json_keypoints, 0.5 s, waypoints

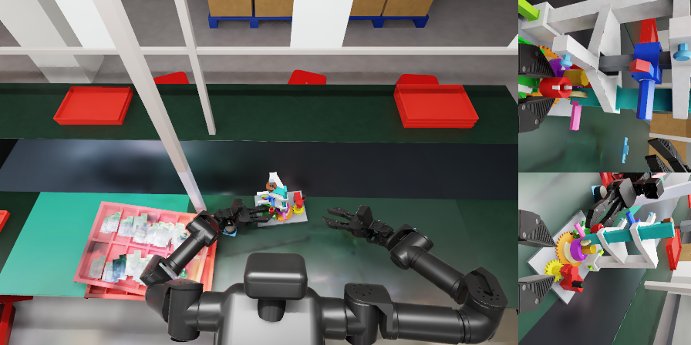R 413 -241 187, 49 70 -52, 81 -58 -1, 36. L 471 3 78, 32 -88 -35, -94 -34 0, 23. Camera -89 12 1319, 53 3 -85, 3 -100 -2
{"right": {"points": [354.1, -324.8, 250.0, 390.5, -225.3, 187.4, 435.7, -257.6, 186.9]}, "left": {"points": [432.9, 108.5, 119.9, 450.4, -4.6, 77.8, 491.3, 10.0, 77.9]}}

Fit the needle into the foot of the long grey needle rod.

{"right": {"points": [355.1, -339.4, 247.1, 396.4, -241.7, 184.1, 441.2, -277.6, 183.9]}, "left": {"points": [459.0, 111.6, 116.7, 482.7, 1.1, 75.1, 501.8, 7.0, 75.2]}}
